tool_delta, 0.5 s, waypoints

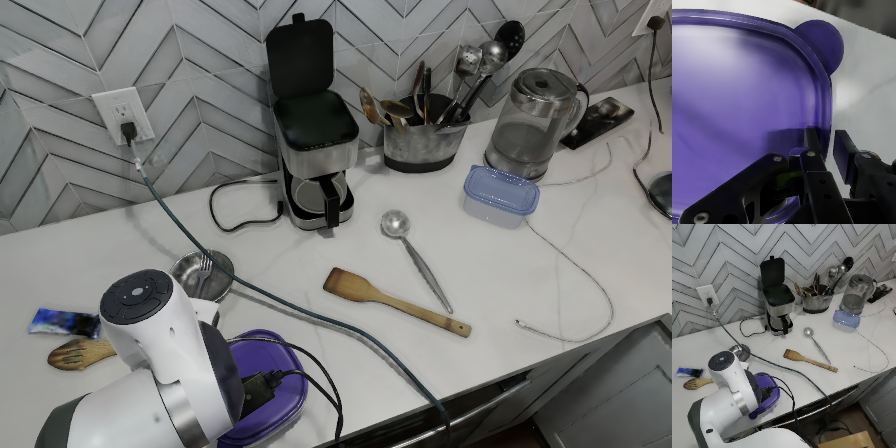R -201 726 209, -3 100 -3, -81 -4 -58, 17. Camera 801, 1 78 62, 100 -1 0

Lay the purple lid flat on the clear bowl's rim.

R501491425501501500537
